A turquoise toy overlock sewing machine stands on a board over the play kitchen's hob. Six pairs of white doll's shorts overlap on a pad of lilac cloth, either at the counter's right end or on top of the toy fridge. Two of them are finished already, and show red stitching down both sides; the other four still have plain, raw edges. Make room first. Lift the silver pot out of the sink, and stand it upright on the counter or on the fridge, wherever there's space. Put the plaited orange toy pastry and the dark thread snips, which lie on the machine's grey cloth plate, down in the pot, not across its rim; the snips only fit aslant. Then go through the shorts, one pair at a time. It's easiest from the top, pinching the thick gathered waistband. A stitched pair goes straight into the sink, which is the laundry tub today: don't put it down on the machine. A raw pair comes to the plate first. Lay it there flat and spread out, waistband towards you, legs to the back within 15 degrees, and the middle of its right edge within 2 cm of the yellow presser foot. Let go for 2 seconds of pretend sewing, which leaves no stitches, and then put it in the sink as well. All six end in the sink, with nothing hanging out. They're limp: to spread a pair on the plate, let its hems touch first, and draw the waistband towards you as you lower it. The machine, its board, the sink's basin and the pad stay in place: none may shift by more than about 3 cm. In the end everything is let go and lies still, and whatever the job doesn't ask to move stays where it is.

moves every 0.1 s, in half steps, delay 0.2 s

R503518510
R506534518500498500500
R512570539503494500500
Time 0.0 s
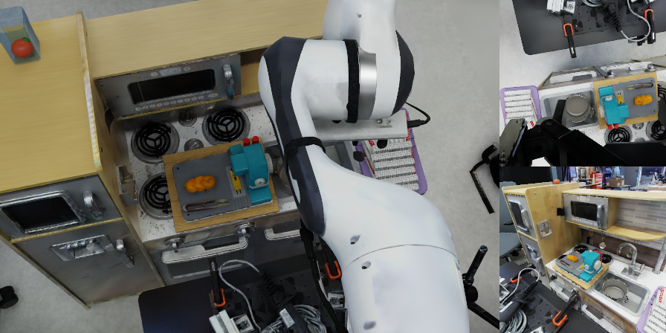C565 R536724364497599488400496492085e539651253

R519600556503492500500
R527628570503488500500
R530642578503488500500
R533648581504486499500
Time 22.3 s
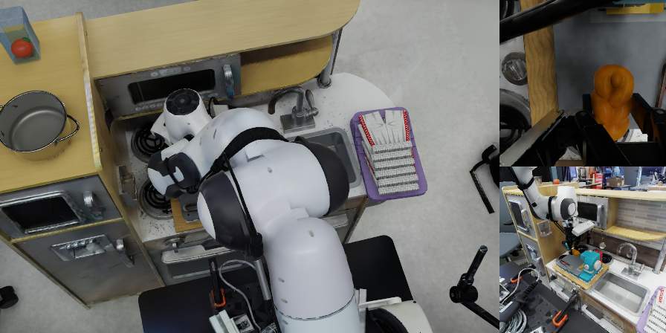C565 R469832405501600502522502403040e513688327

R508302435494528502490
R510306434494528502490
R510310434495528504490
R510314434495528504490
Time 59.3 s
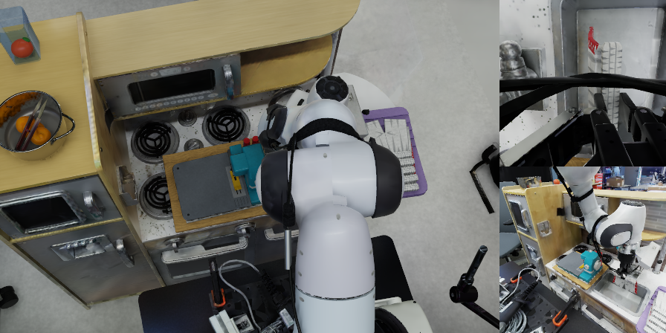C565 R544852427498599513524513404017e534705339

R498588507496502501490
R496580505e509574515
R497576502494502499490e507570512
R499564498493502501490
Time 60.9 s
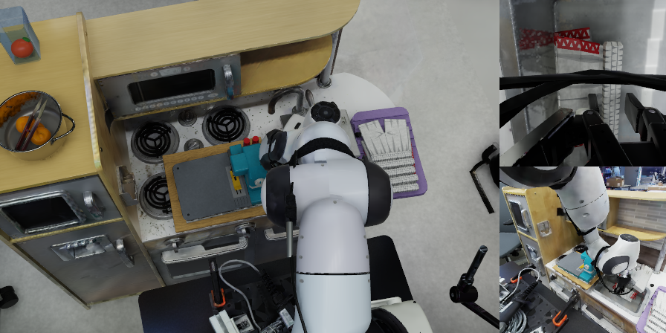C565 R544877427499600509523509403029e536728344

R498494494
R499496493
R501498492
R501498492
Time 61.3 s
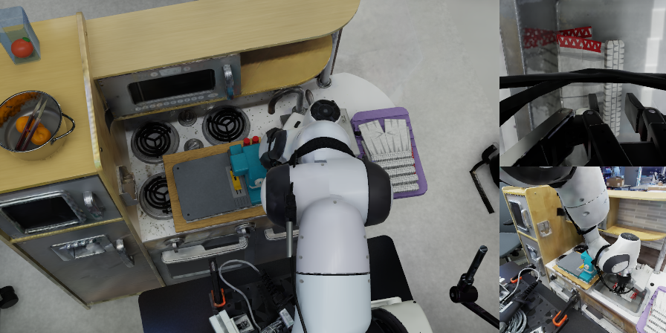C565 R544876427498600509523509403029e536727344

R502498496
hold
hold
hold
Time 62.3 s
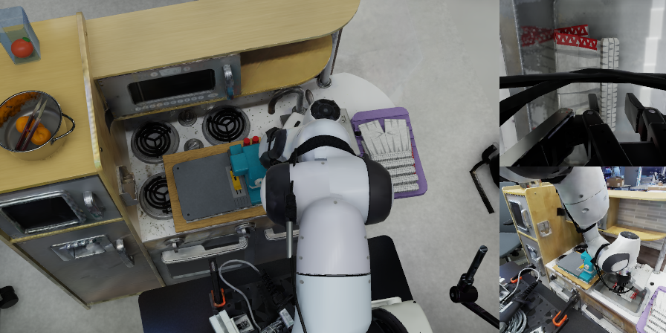C565 R544873427498600509523509403032e536723343

R535348493486512498500
R536352487486514498500
R532362485486512498500
R522398483489510499500
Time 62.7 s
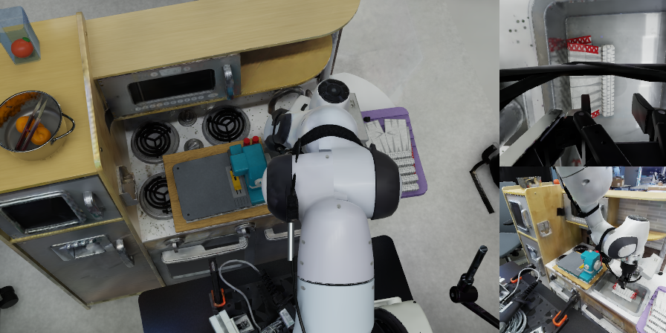C565 R548854428499600505519505402042e536710341

R518430484490508497500
R509464485493504498500
R505488491
R502500493
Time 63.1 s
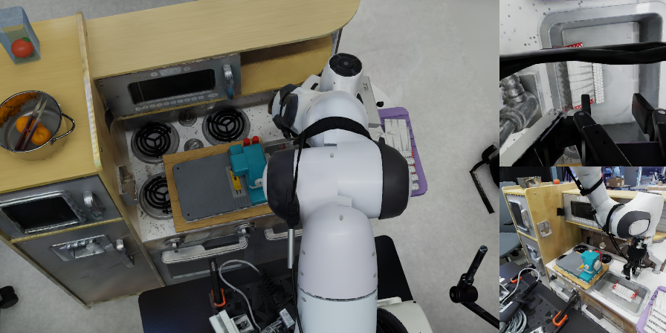C565 R551839427499600501514501401042e536700337

R503504498
hold
R502500503
R502500503
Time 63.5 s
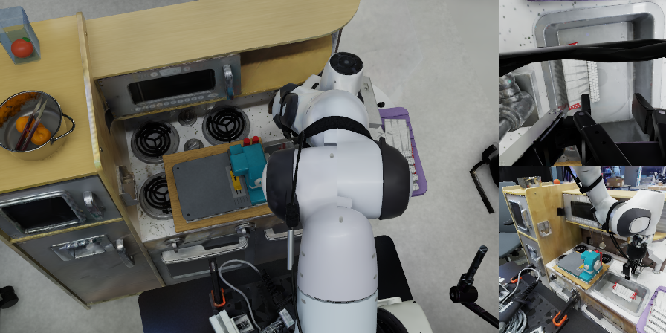C565 R551839426499600500514500401042e535699337

R501500504
R501500504
R501500504
R499500506
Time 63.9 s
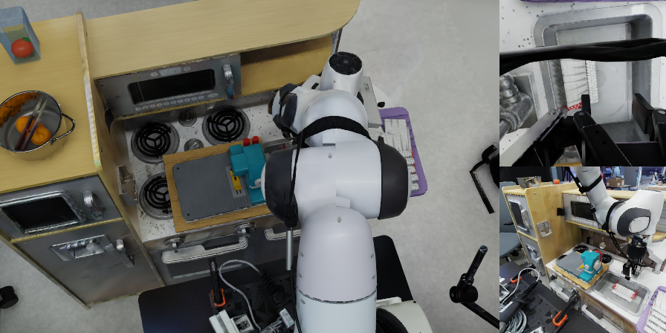C565 R552839426500600499514499401042e535699337

R499500506
R499500506
R501502504
R500502503
R501504502
R501504502
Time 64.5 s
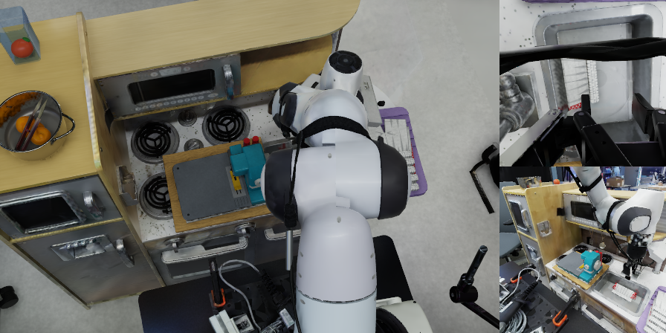C565 R551839426500600499514499401042e535699337

R501504502
R501504502
R501504502
R501504502
hold
R531508504e508510504
R605518507500502500500e530530512
R693530504e556556520
R758538499e581580523
R701534501e569568517
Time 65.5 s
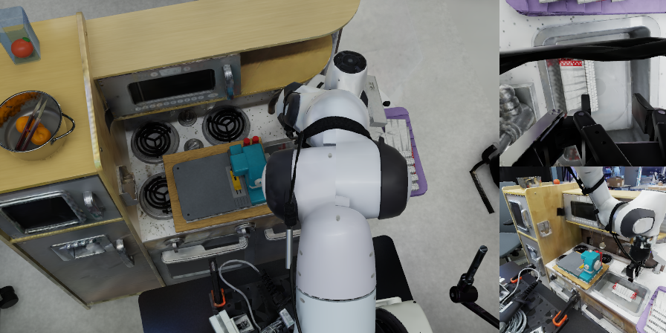C565 R562840426502600499513498401042e538702338

R682534500505496506500e569570514
R622526504505494506500e546558510
R567518511504494505500e523542507
R525510513504494505500
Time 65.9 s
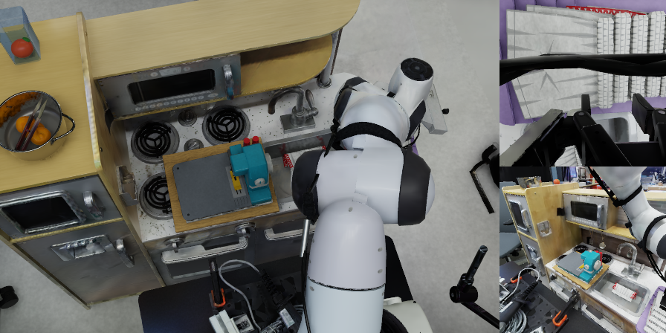C565 R596844423502600498511498401042e547710340

R499506516504494505500
R491502512504496505500
R492500509504498505500
R492500506504498505500
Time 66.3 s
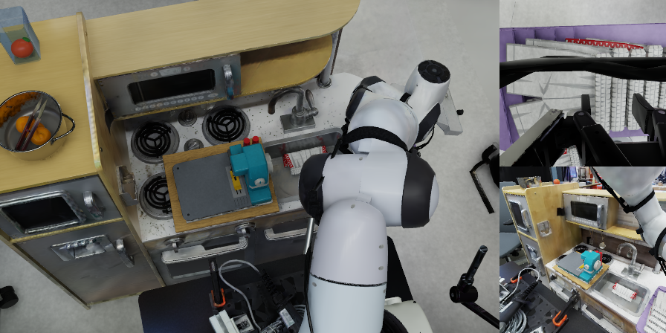C565 R600846424502600498513498401042e549714340

R495500504
hold
hold
hold
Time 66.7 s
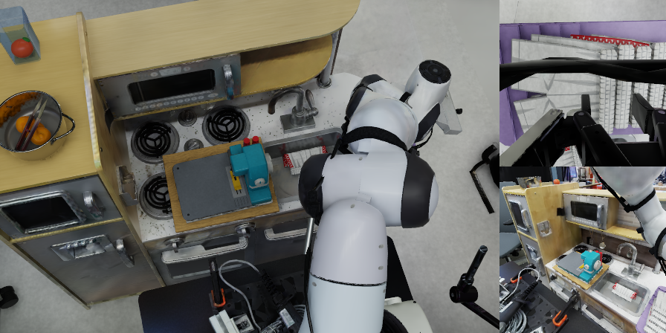C565 R599846425500600500514500401042e549714340

hold
R499516498
R495530496
R495540496
R496546501
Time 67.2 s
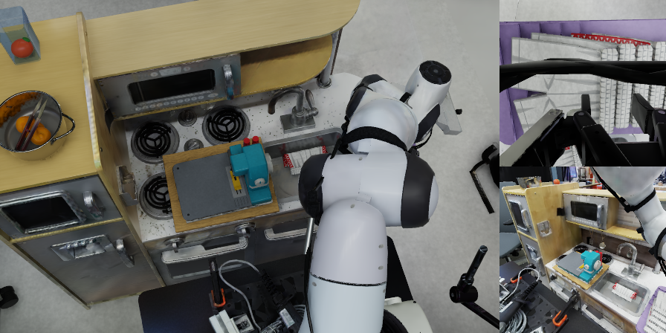C565 R599847425500600500514500401042e549715341

R495544506
R497540510
R498528514
R501516514
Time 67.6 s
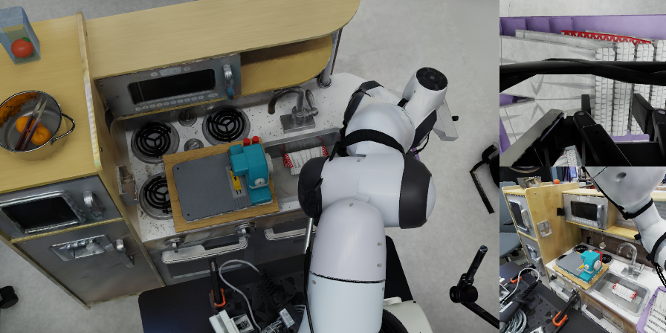C565 R598853423499600498514498401042e549718341

R501506514
R501502514
R501498512504502499460
R500496510504502499460
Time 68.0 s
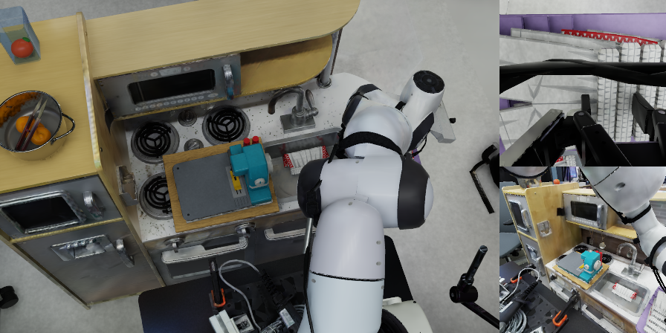C565 R598855423500600498515498401042e549720342

R499498506503502500462
R498498501501502502471
R499500498501502502481
R499500498501502502483
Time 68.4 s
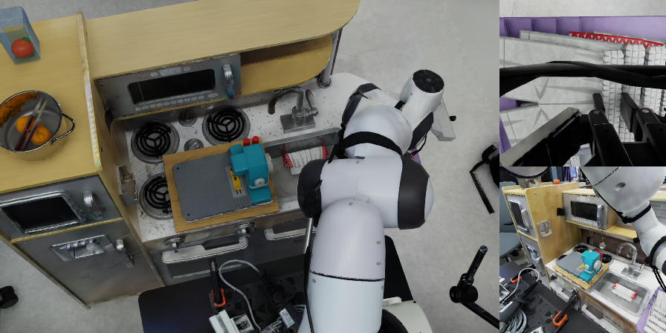C565 R598854425500600500515500401017e550720342

R499500498501502502483
R499500498500502500483
hold
hold
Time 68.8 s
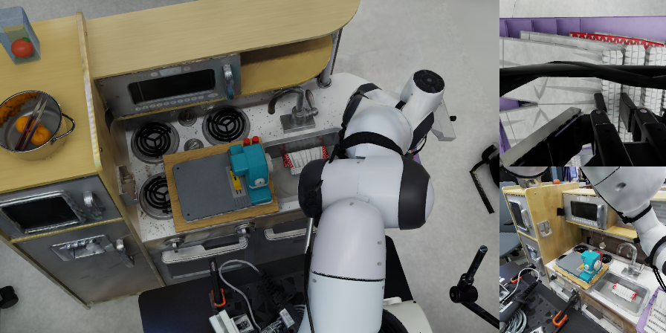C565 R598854425500600500514500401017e550720342

hold
hold
R498500497
R498500497
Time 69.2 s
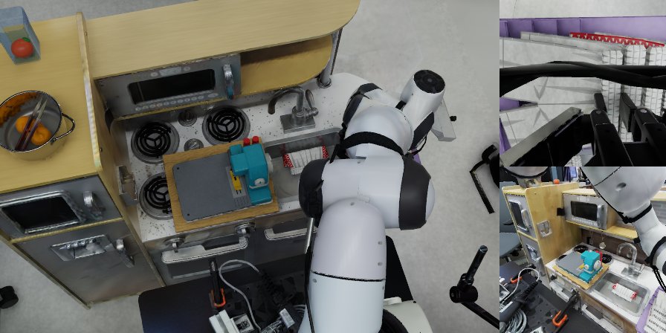C565 R598854425500600500514500401017e550720342

R498500497
R498500494
R498500494
R498500494
R500478490
R500456487
R503410478
R505366474
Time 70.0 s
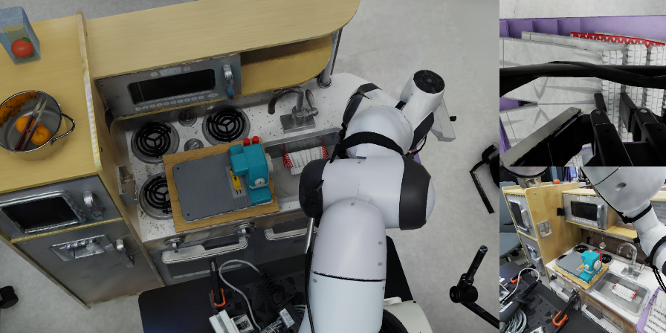C565 R598854425500600500514500401017e550718341

R499326466
R493304455
R454310447497496502490
R417326443495496504490
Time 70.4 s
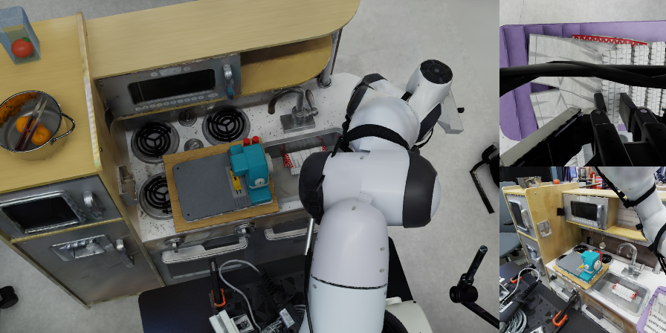C565 R599836425501600502513502401017e548706338

R375358443495496504490
R351382446496496501490
R340400447
R342406450496498498490
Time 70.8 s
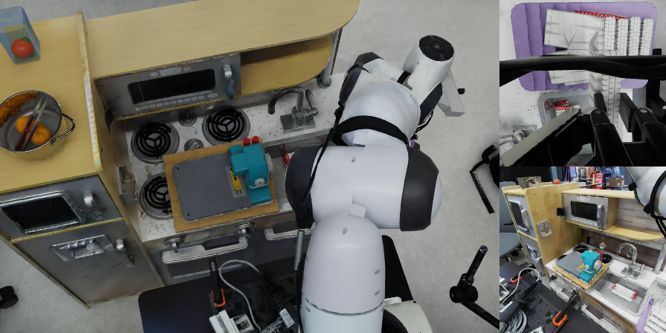C565 R585814422499600503516503401017e540687330

R349406455497498500490
R356404458
R358408458500498500490
R357414457
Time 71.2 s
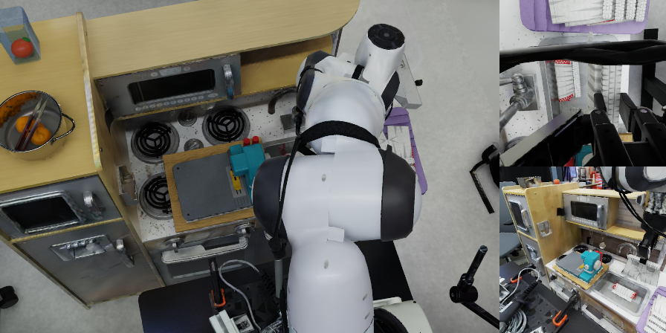C565 R558803418500600502519502402017e530675320

R359428452500500500490
R361440451498500501490
R367456449
R369466449498500501490
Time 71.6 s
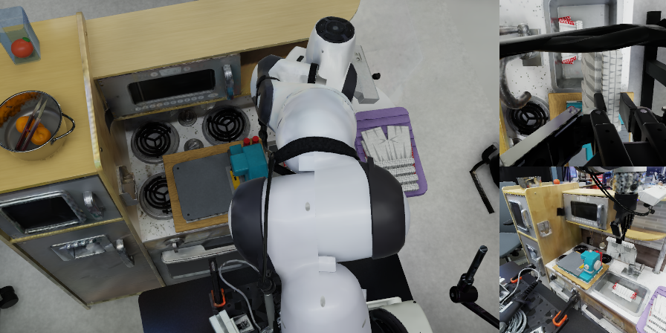C565 R533794414500600503522503402017e523668311

R371474451
R368480454500500500490
R364482456502500499490
R364482459502498499490
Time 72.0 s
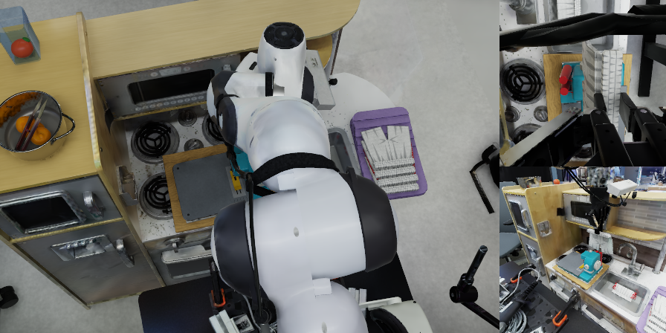C565 R511791407499600502523502403017e519664304

R365482463
R366484465
R367488469503500500490
R368490474
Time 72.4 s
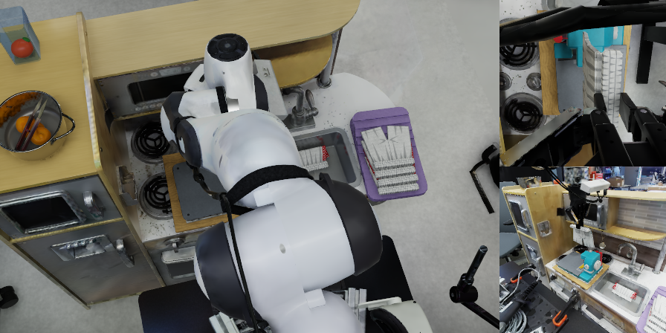C565 R487790400499600502526502403017e514663300

R403524499508498501490
R438558525514496502490
R485594552517496499490
R516620563517498499490
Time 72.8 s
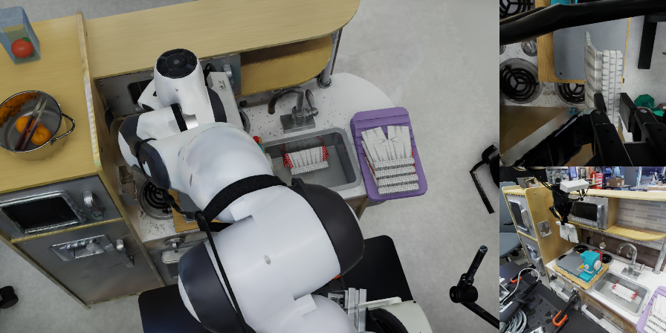C565 R468792395498600505529505404017e509665300

R530630568517496502490
R534630570517494502490
R535616549510496503490
R534604527503496500490
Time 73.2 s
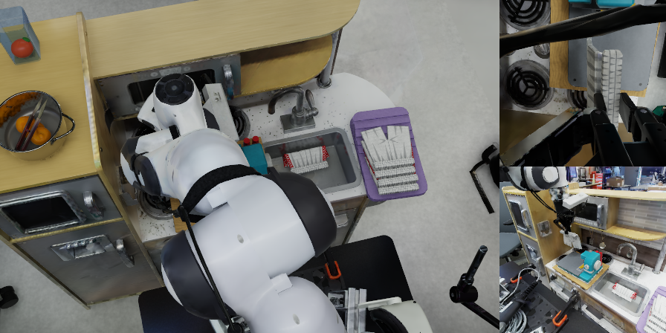C565 R470810401498599514531514406017e503672307

R530584497492498499490
R529568475483498498490
R527560464479500499490
R530558454475500497490
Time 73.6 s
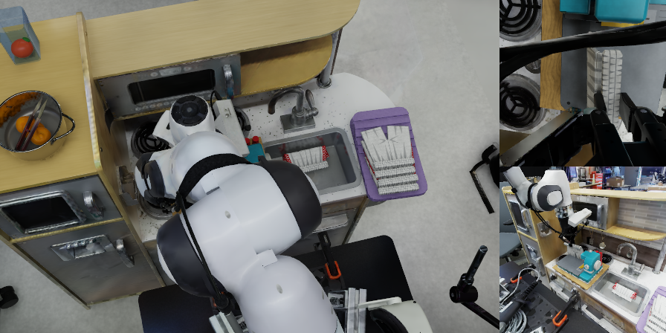C565 R474825399499599512533512406017e501679314

R531556455479500499490
R529554459484500499490
R527554466490500500490
R526554472
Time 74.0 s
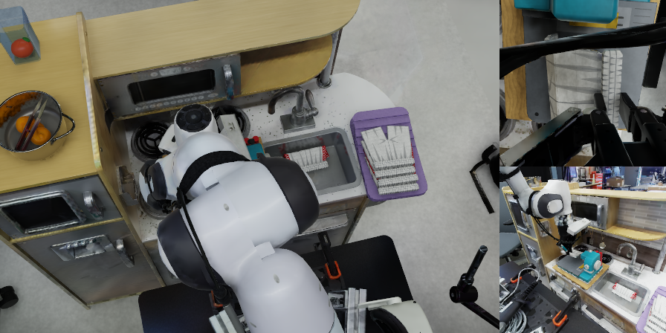C565 R477833391500600502533502406017e500682316

R522552483
R521550491
R517544502
R516538511
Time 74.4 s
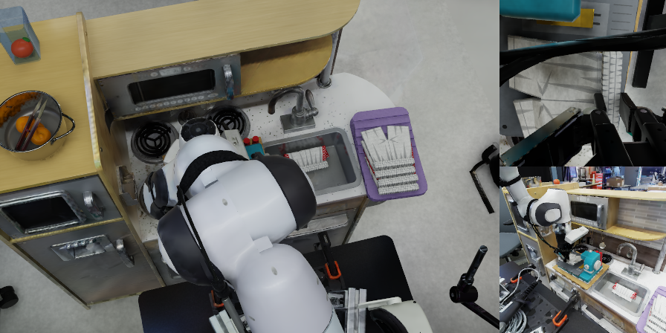C565 R479841385501600499533499406017e500685318

R514526515
R512516519
R512508521
R510504523
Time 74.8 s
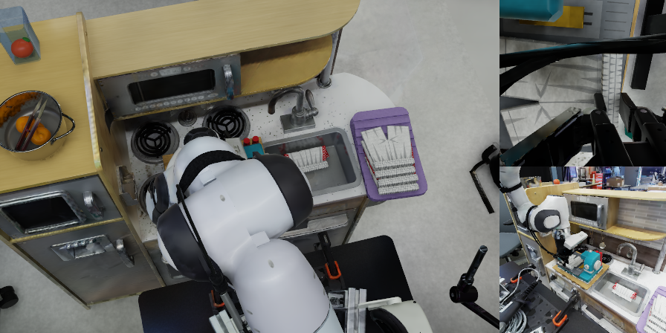C565 R480845383501600499533499406017e499687320

R510504523
R510504523
R509504521
R505504516
